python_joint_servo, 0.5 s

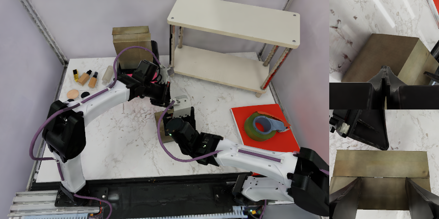R joints 59 73 42 -2 42 22, 261 -63 166, 90 20 -39, 23 -97 1, 62. L joints -36 112 89 -29 30 -19, 333 -47 144, 15 -72 -68, -51 -65 57, 0. Camera -101 -35 858, 51 2 -86, 0 -100 -2
right.servo_j([1.036, 1.274, 0.734, -0.033, 0.741, 0.386])
right.gripper.move(0.062)
left.servo_j([-0.623, 1.953, 1.562, -0.511, 0.515, -0.325])
left.gripper.move(0.000)

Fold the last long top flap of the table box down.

right.servo_j([1.038, 1.272, 0.718, -0.059, 0.733, 0.378])
left.servo_j([-0.623, 1.953, 1.560, -0.508, 0.515, -0.325])
